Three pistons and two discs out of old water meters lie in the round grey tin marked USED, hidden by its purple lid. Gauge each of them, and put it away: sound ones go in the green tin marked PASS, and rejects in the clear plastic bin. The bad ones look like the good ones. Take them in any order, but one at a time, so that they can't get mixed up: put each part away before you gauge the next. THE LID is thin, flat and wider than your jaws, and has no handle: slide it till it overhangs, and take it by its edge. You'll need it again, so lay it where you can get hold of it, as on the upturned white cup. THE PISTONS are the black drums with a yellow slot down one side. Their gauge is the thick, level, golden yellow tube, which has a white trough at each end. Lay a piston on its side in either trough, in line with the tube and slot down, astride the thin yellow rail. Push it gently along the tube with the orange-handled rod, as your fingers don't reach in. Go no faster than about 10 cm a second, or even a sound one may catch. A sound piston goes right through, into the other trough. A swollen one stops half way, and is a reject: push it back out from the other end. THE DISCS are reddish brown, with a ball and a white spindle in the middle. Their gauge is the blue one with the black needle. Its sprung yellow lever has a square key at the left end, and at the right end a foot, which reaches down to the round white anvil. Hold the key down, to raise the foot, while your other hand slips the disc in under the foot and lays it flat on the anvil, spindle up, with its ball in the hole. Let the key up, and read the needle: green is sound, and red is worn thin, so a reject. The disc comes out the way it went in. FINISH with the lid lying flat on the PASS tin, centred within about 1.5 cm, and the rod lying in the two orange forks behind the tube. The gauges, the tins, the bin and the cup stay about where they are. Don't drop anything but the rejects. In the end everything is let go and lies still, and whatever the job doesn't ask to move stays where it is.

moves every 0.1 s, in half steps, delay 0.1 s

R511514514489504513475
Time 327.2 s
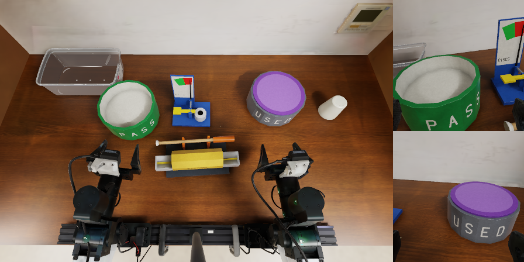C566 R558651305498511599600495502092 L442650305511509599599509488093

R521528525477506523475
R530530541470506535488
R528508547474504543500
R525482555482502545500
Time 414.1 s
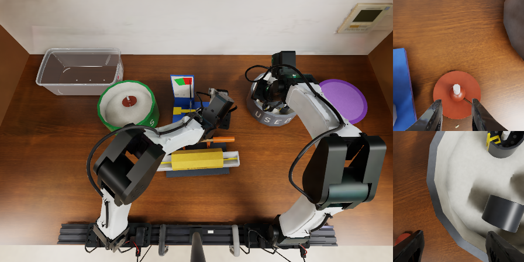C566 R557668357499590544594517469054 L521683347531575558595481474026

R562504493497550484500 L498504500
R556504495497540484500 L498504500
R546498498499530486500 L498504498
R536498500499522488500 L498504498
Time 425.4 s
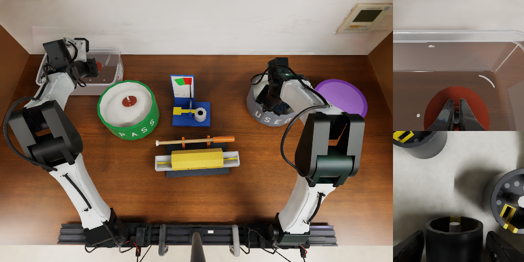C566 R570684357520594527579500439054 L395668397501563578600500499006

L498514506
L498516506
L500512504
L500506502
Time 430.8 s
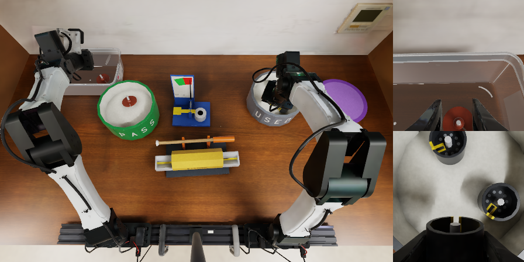C566 R569669354517591538592499461044 L395659398500560580600502499026

R458450458504440498490
R454456456504438498490
R452464454506438498490
R450468454506438498490
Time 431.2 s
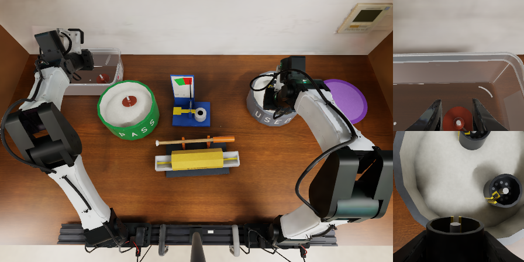C566 R566666347509591540599496487044 L395659398500560580600502499026

R446470456508436500490
R442472461510436500490
R440474461510436500490
R440476461510436500490
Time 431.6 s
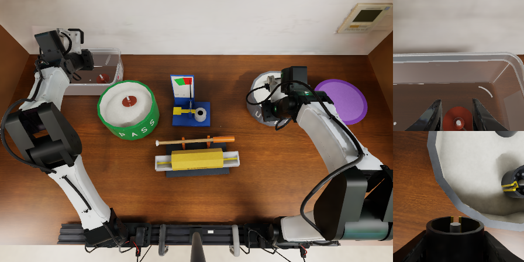C566 R561666339500592540599494514044 L395659398500560580600502499026

R440478461512434501490
R440478461512434501490
R440480461510434502490
R438480459510434502490
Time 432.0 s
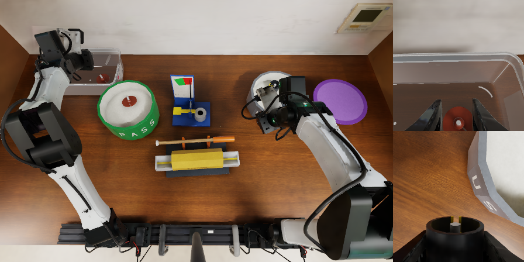C566 R555667332490592539591492542044 L395659398500560580600502499026

R440484457510436502490
R440486453508436502490
R442486451508436502490
R442488449508436502490
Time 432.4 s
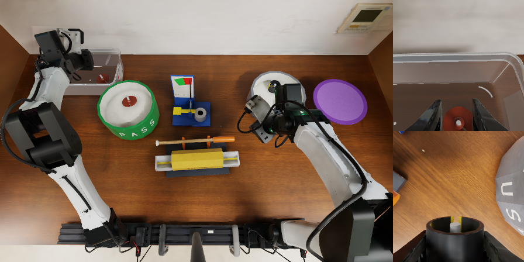C566 R548668326482592535575490566044 L395659398500560580600502499026

R442486449508436502490
R442486449508436504490
R442486451508436504490
R444488449506438504490
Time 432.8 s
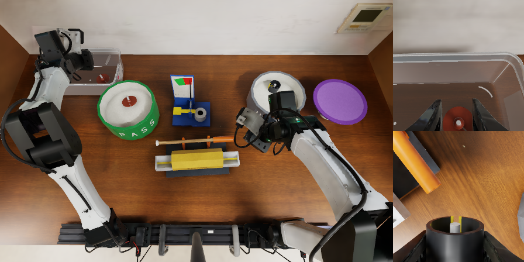C566 R542669318474592529553488584044 L395659398500560580600502499026

R443488447506438504490
R443486447506438504490
R443484447508438504490
R446482448508440506490
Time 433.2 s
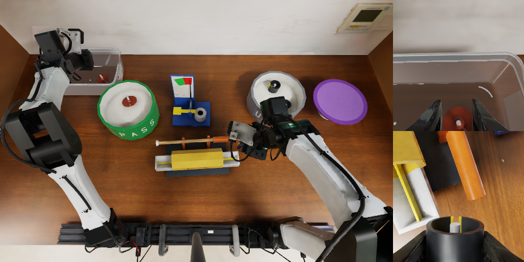C566 R536671311470593520526488596044 L395659398500560580600502499026

R458482462506456508490
R462486466502464508490
R464490466498470506490
R464492464494472506490
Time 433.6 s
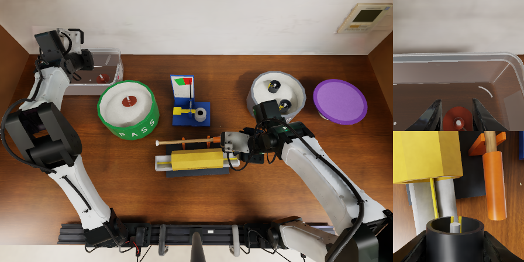C566 R531670307467593516508486599044 L395659398500560580600502499026

R471492471496478508490
R477496481494486508490
R479502485492490508490
R481508487490492506490
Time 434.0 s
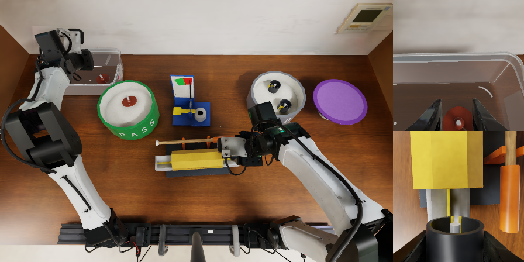C566 R529671303467594510498488599044 L395659398500560580600502499026

R481508487488494507490
R481508489488494507490
R482502491490494506490
R482494493494496508490
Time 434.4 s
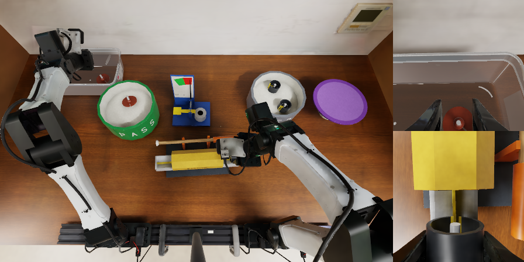C566 R529675302468595505497494600044 L395659398500560580600502499026

R482486495498496510490
R480484497500496510490
R480484497500496510490
R482484495500496510490
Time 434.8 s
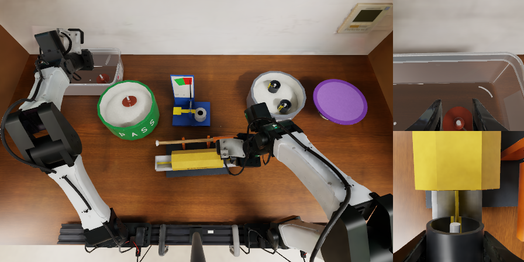C566 R529676302469595503497496600044 L395659398500560580600502499026

R484486499500496508490
R488486501502496506490
R492488504
R496488506
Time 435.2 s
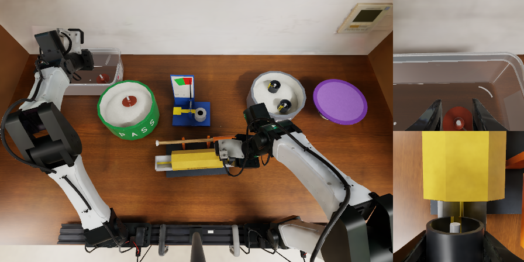C566 R527675301465594501496497600044 L395659398500560580600502499026

R498490506
R500492506
R500494504
hold
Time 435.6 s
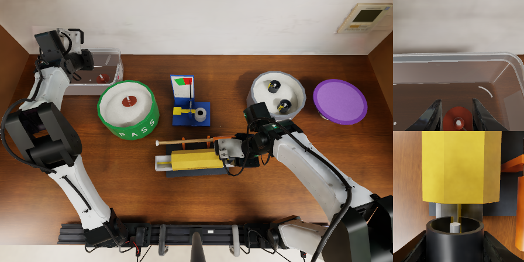C566 R527674301464593502495496600044 L395659398500560580600502499026

hold
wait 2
R500510500494500498490
R500518500490500496490
R500524498488500495490
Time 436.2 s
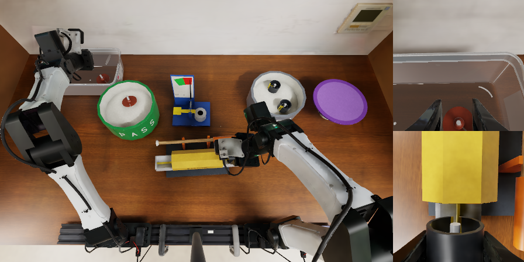C566 R527673302464593503495495600044 L395659398500560580600502499026

R500530494484500493490
R500526494488500495490
R502520500492500494490
R502516504494500496490
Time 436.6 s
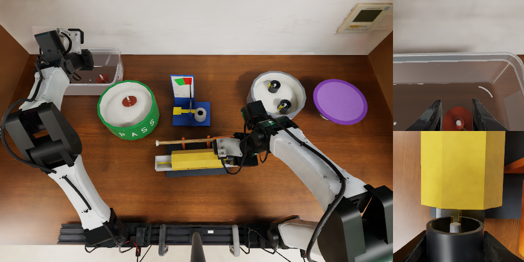C566 R526675301465594498494500600044 L395659398500560580600502499026

R502514506494502496490
R504516506494502496490
R504516506494502496490
R504516508494502496490
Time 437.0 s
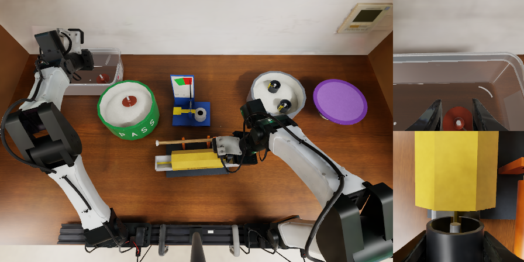C566 R526675302465594498494500600044 L395659398500560580600502499026

R504516508494502496490
R506516510494502496490
R506518508494502496490
R506518508494502496490
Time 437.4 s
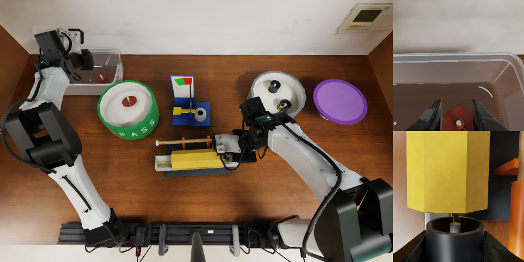C566 R525675304465594498494500600044 L395659398500560580600502499026

R508518508494502496490
R508516504494502496490
R510518496494502496490
R510520490494502496490
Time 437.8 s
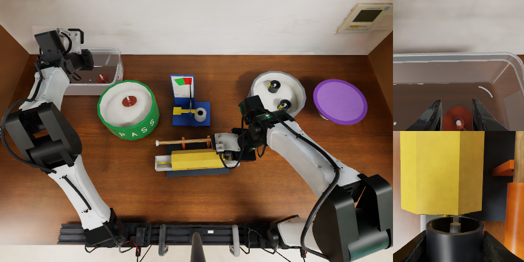C566 R525675305466594498493500600044 L395659398500560580600502499026

R509522484496502496490
R509522484496502496490
R513524479496502496490
R511522479
R511520481
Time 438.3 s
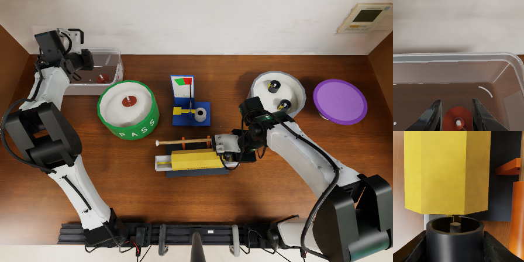C566 R525676304466594497493501600044 L395659398500560580600502499026

R509520486
R509520488
R509520488
R509520488
